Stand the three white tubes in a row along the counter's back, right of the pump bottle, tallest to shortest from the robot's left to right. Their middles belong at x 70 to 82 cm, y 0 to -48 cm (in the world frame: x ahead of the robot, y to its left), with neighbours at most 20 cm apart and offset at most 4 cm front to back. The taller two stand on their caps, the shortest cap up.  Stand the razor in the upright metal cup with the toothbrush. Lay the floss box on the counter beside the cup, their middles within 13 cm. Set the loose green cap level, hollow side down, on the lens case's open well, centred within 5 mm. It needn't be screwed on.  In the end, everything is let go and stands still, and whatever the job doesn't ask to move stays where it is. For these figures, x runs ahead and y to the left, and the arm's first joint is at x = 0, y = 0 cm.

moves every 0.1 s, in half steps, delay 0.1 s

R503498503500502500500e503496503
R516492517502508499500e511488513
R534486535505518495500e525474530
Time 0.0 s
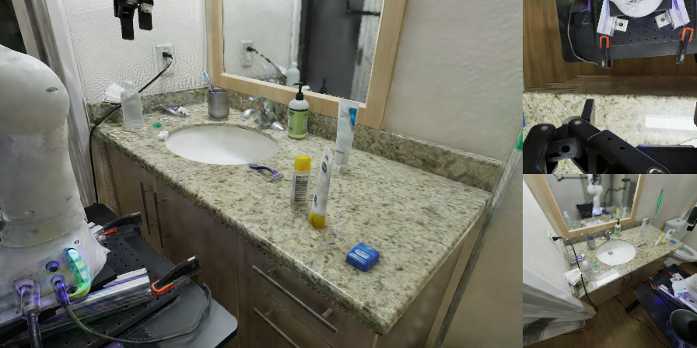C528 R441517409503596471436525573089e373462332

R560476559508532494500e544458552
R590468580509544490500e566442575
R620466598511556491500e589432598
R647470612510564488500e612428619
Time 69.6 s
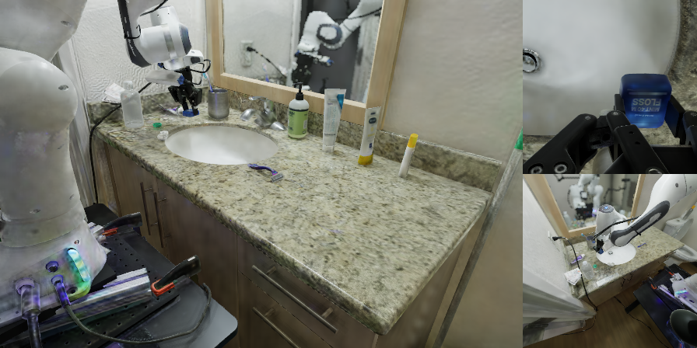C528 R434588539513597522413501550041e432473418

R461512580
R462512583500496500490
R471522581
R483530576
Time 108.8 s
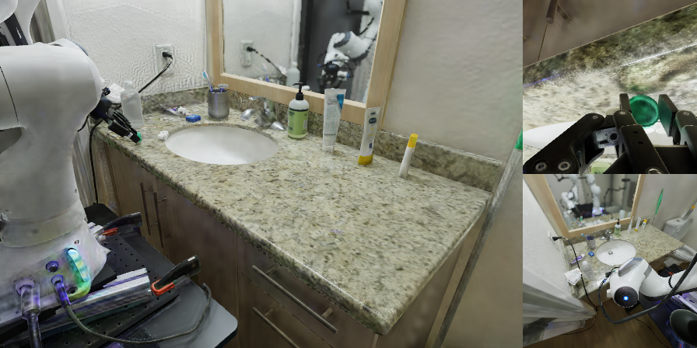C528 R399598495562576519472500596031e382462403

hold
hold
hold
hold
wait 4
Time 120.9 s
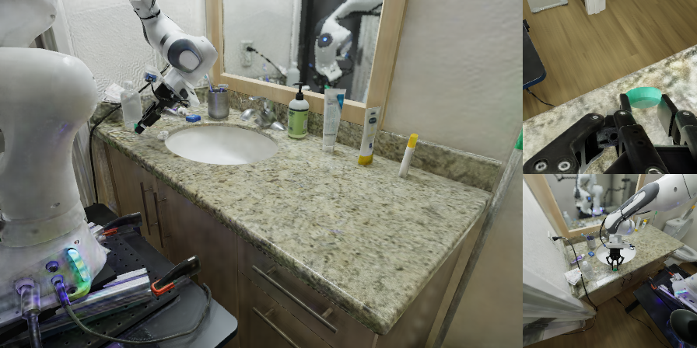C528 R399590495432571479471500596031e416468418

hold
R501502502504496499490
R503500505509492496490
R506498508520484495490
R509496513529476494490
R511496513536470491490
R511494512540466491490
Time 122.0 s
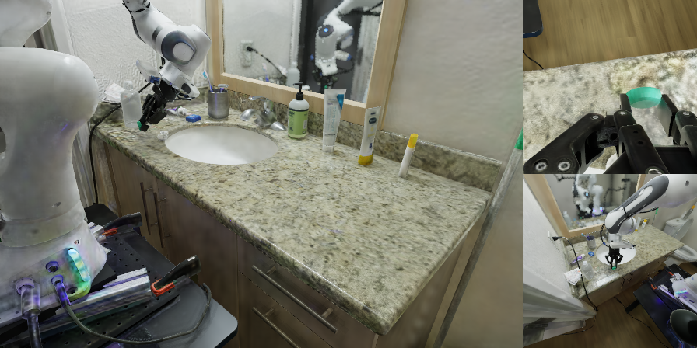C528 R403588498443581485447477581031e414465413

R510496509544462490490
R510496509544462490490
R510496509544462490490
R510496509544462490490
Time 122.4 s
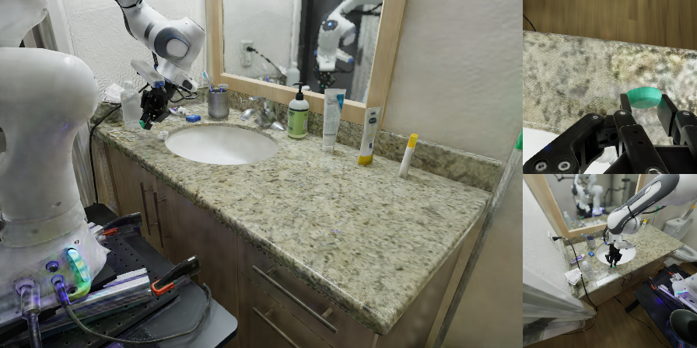C528 R404588500449586493432465565031e413462410

R510496509543460489490
R512496510543460489490
R511496512544462490490
R511496512544462492490
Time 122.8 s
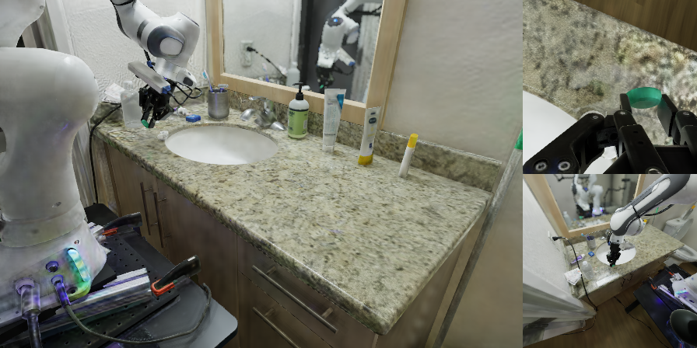C528 R406587502455589501420459543031e412459406

R511496513544462492490
R510494515543464494490
R510494515545464494490
R512494516545464494490
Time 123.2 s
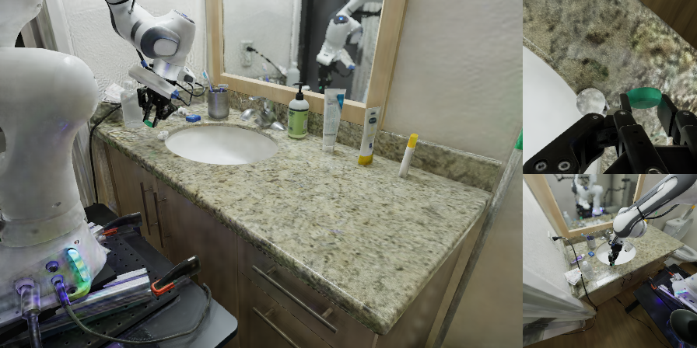C528 R407587504459590510411457519031e412458404

R512496516545464494490
R514496516546466492490
R514496516546466492490
R514496516544466492490
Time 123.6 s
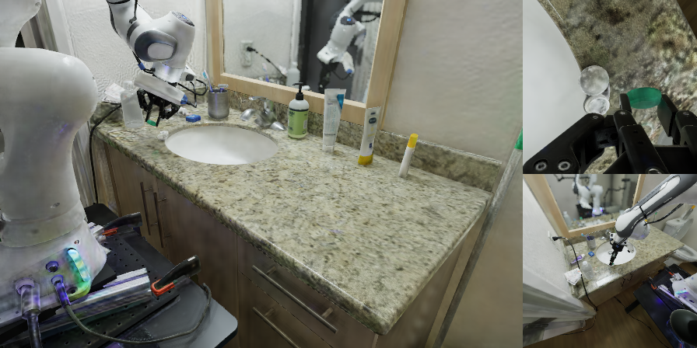C528 R409587506459589521409459494031e413457402

R514496516544464492490
R516496517544464490490
R515496519546464490490
R517496519544466490490
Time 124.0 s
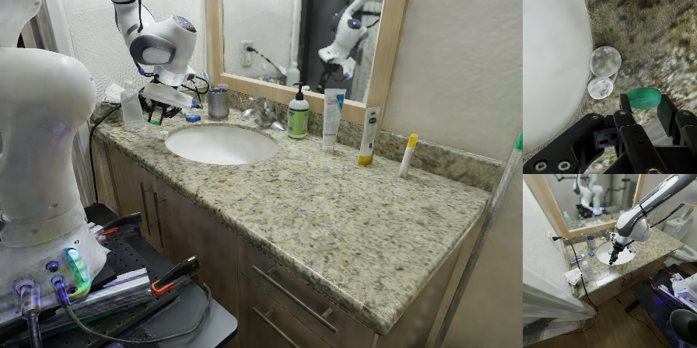C528 R410587508458585531411467470031e414457401

R517498519544466490490
R517498519545466488490
R517502519545466488490
R517504521545466488490
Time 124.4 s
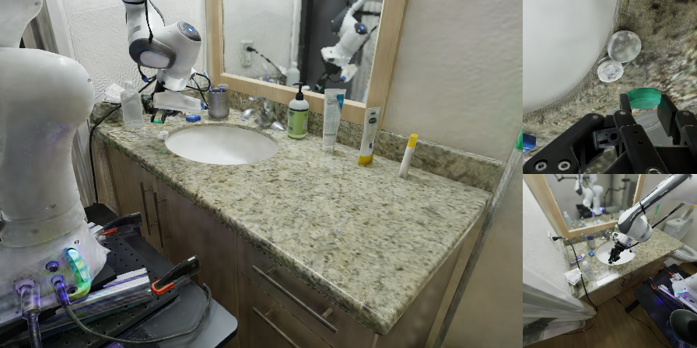C528 R412586509455580540417479449031e415457401

R517506521543468489490
R514506523540468491490
R510506522533474495490
R507506521526480497490
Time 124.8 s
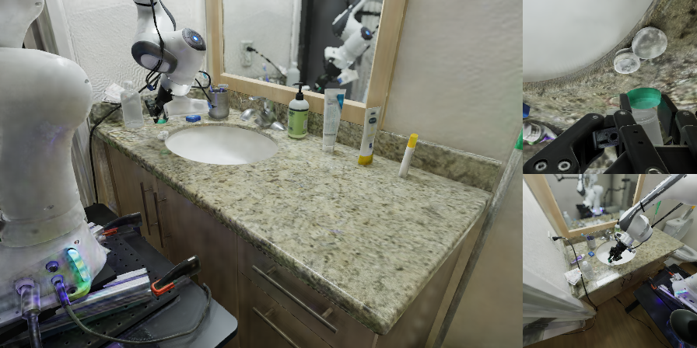C528 R414586510453575547425494434031e416457401

R504504522519488499490
R500502521514492502490
R500502523510496503490
R500502521510498503490
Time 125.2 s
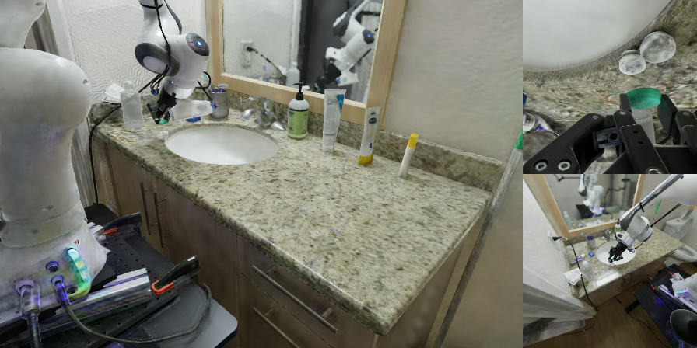C528 R414587510452573548428498430031e418457402

R502502521510498503490
R503502520508498502490
R504502516
R503502511
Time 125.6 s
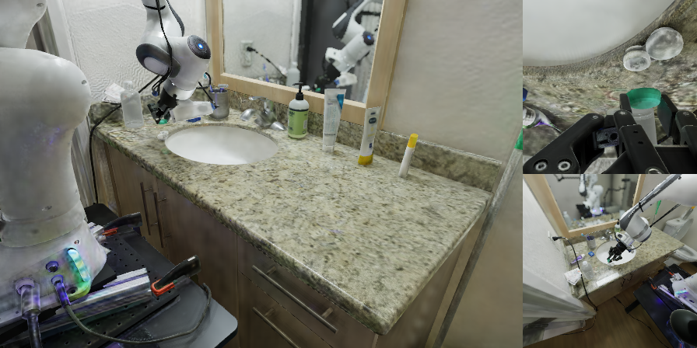C528 R415587512450571550429500430031e418458403

R499500504
R498500501
hold
hold
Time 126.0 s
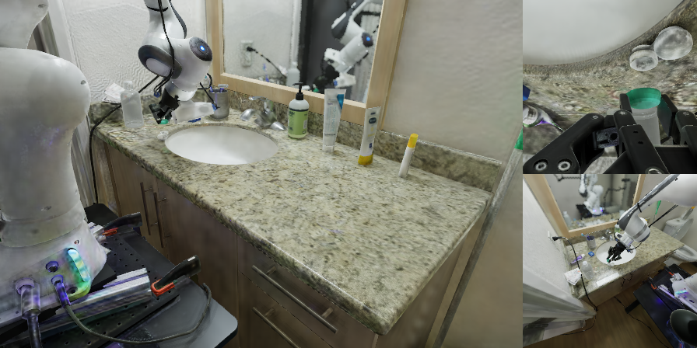C528 R415587513450571550429500429031e419459404

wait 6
R499508498
R499516498
R499522498
R499528498
R499530498
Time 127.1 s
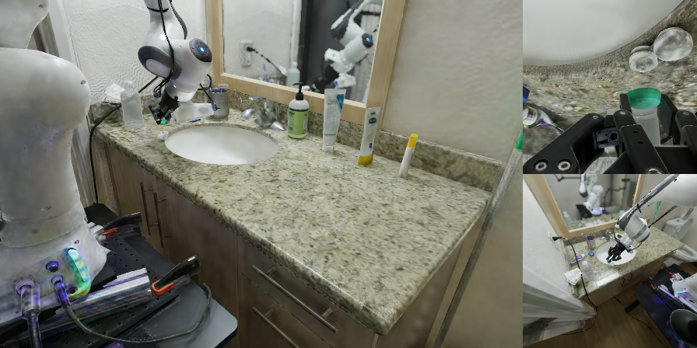C528 R414588513450570551429500430031e419459404

R500530500
R499530502
R501524504
R503518505
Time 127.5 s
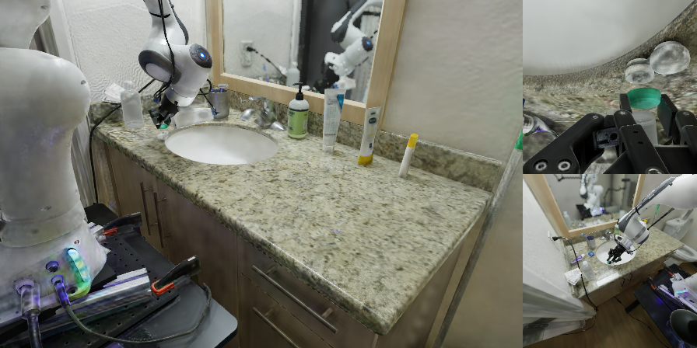C528 R414592512449570550429499429031e420460406

R502512507
R502508507
R504506507
R502508507
R503508505
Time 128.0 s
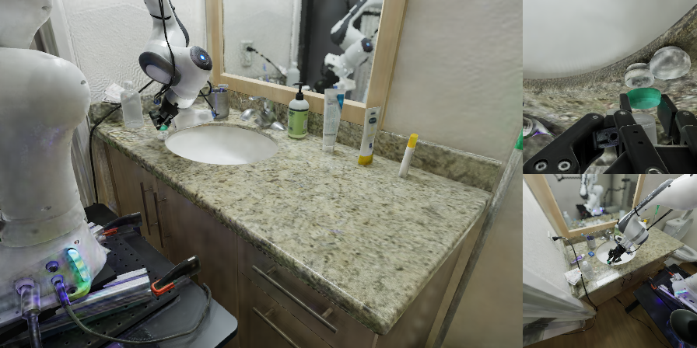C528 R414592512449570550429500429031e420461407

R503508505
R501506502
hold
hold
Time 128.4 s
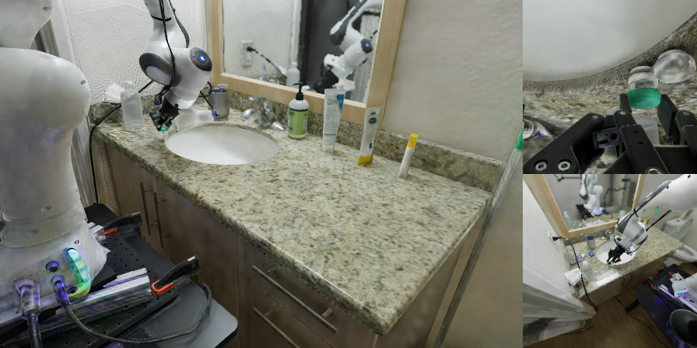C528 R414593513450571550429500429031e420461407

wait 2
R501502498
R501506498
R501512498
R501516498
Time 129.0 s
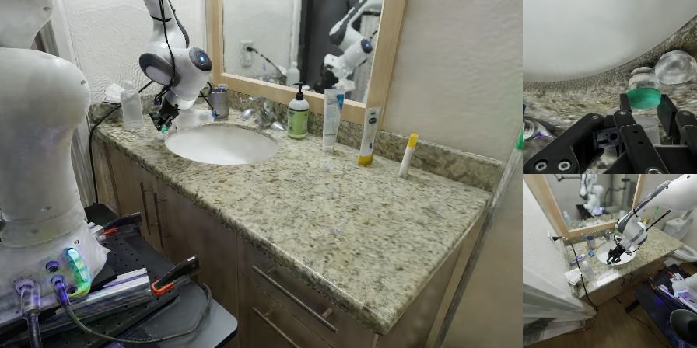C528 R414594513450571550429500430031e420461408

R501512498
R500508500
hold
hold
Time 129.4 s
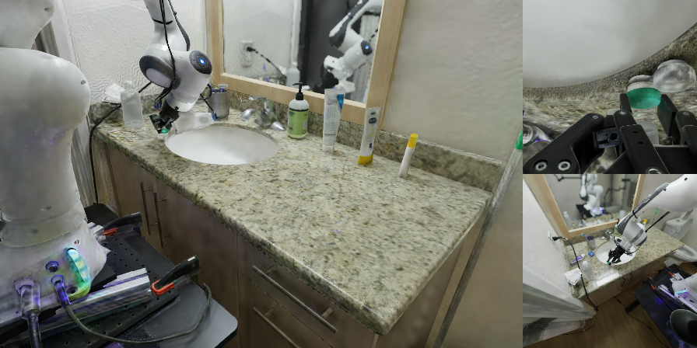C528 R414595513450571550429500429031e421462408

R499500502500500500518
R500500500500500500518
R500500500500500500518
R500500500500500500510
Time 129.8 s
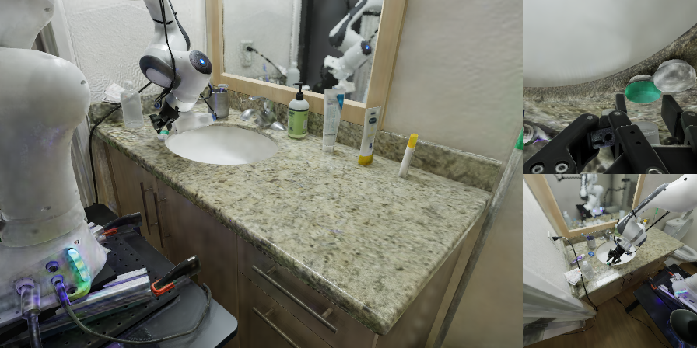C528 R414595513450571550429500429047e421462409

R500484500500500500505
R500466500
R509434490499500502512
R517404476498500501508
